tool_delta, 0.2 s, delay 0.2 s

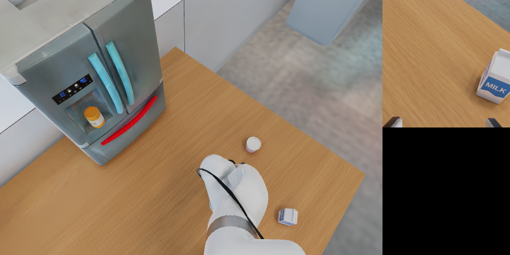R 238 847 176, 61 79 -3, 11 -12 -99, 72. Camera 952, 1 90 44, 100 -1 0

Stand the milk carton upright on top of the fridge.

R526545533488512523501
